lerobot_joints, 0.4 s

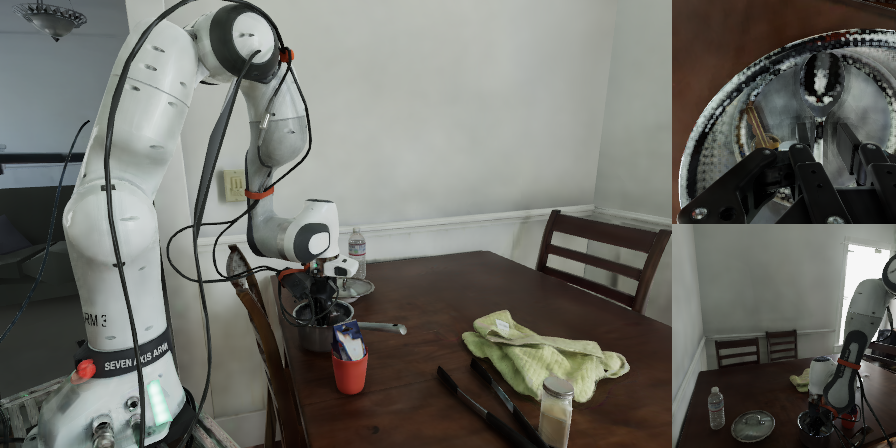R joints -12 23 9 -148 -15 171 29, 427 8 24, 0 2 -100, 29 96 1, 28. Camera -137 -623 498, 68 70 -22, 71 -71 -3
{"j1.pos": -12.0, "j2.pos": 22.6, "j3.pos": 9.5, "j4.pos": -148.0, "j5.pos": -14.7, "j6.pos": 170.9, "j7.pos": 28.8, "grip.pos": 31}

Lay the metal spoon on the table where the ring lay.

{"j1.pos": -11.0, "j2.pos": 23.8, "j3.pos": 8.3, "j4.pos": -147.1, "j5.pos": -16.5, "j6.pos": 171.5, "j7.pos": 30.1, "grip.pos": 32}
